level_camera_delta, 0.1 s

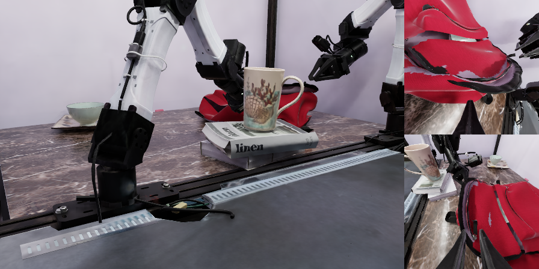R 357 111 1147, -83 47 -30, -34 0 94, 24. L 164 181 1047, 58 49 64, 76 -61 -22, 0. Camera 269, 0 25 97, 100 1 0

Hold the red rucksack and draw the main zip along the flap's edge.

R508491504504498499501 L500503500499500501500
